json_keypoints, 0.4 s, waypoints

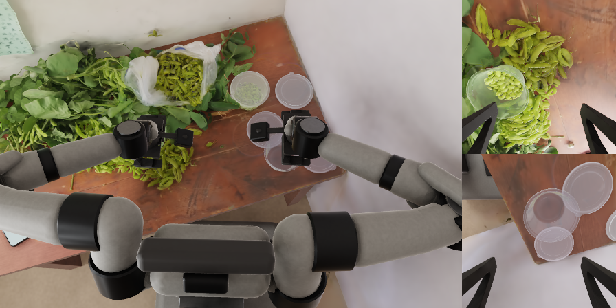R 300 -182 208, 0 -1 -100, 100 -1 0, 89. L 296 173 160, -2 -1 -100, -100 1 2, 89. Camera -27 -28 1186, 29 0 -96, 3 -100 1
{"right": {"points": [300.2, -181.5, 328.2, 245.6, -181.9, 208.2, 354.9, -182.5, 208.3]}, "left": {"points": [298.0, 174.1, 280.2, 241.0, 173.3, 161.3, 350.4, 172.0, 159.2]}}

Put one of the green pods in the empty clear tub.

{"right": {"points": [300.1, -183.7, 328.3, 273.0, -184.2, 208.3, 327.3, -184.5, 208.3]}, "left": {"points": [312.6, 171.2, 276.9, 283.3, 170.1, 157.5, 337.3, 169.4, 156.4]}}
